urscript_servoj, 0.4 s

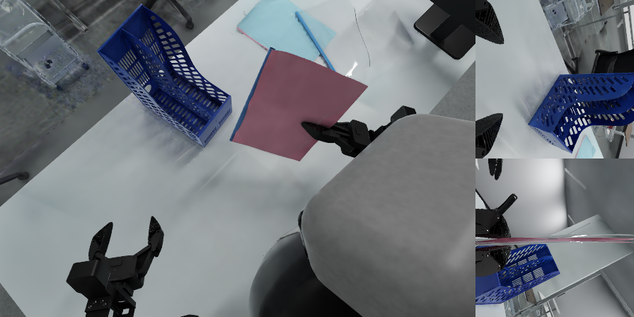R joints 39 -22 -4 -115 -46 -10 56, 301 -142 231, 61 76 21, 77 -51 -38, 7. L joints -31 123 -103 -145 58 -30 19, 264 339 213, 79 -23 -57, -28 -96 0, 92. Camera 158 112 860, 20 -9 -98, -41 -91 0
servoj([0.6859, -0.3899, -0.0758, -2.0154, -0.8011, -0.1662, 0.9688]) # right
rq_move(235) # right
servoj([-0.5372, 2.1463, -1.8004, -2.5239, 1.0067, -0.5303, 0.3325]) # left
rq_move(0) # left

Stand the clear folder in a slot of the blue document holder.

servoj([0.6096, -0.3722, -0.0968, -1.9886, -0.7249, -0.2550, 0.9759]) # right
rq_move(255) # right
servoj([-0.5367, 2.1469, -1.8004, -2.5244, 1.0067, -0.5292, 0.3325]) # left
